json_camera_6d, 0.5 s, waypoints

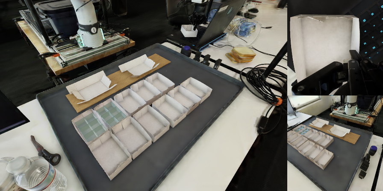R 372 -489 1014, -1 69 72, 100 -5 6, 2. Camera 469, 1 -70 -72
{"arm": {"position": [0.372, -0.489, 1.014], "rotation": [-0.077, -0.719, 0.691, 0.997, -0.050, 0.059], "gripper": 0.002}}

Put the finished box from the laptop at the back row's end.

{"arm": {"position": [0.362, -0.495, 0.993], "rotation": [-0.096, -0.718, 0.690, 0.995, -0.064, 0.071], "gripper": 0.000}}
